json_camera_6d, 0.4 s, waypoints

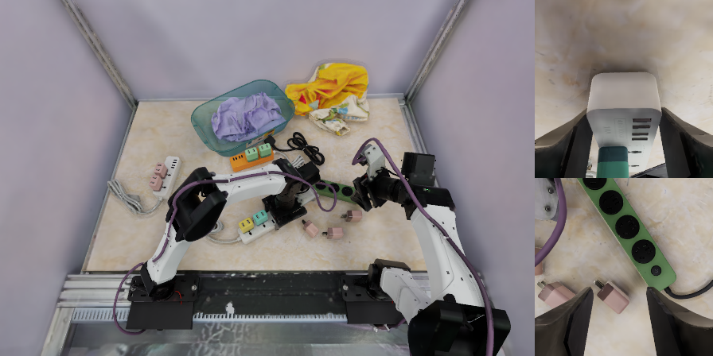R 267 39 788, -46 -15 88, 76 -57 30, 52. L 23 133 889, 2 50 87, 49 75 -45, 57. Camera 857, -3 -49 -87
{"right": {"position": [0.267, 0.039, 0.788], "rotation": [-0.457, -0.805, -0.378, 0.762, -0.574, 0.299], "gripper": 0.052}, "left": {"position": [0.023, 0.133, 0.889], "rotation": [0.870, -0.437, 0.229, 0.493, 0.747, -0.446], "gripper": 0.057}}

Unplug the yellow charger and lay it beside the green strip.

{"right": {"position": [0.267, 0.039, 0.788], "rotation": [-0.457, -0.806, -0.376, 0.763, -0.573, 0.301], "gripper": 0.051}, "left": {"position": [0.024, 0.135, 0.899], "rotation": [0.865, -0.445, 0.231, 0.500, 0.744, -0.443], "gripper": 0.007}}
